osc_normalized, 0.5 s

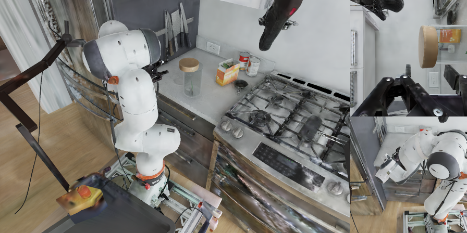R 452 229 238, 89 -47 1, 2 1 -100, 55. Camera -374 -389 845, 60 41 -69, 56 -83 0

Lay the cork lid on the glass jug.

[-0.004, -0.004, 0.004, -0.005, 0.004, -0.002, -0.31]
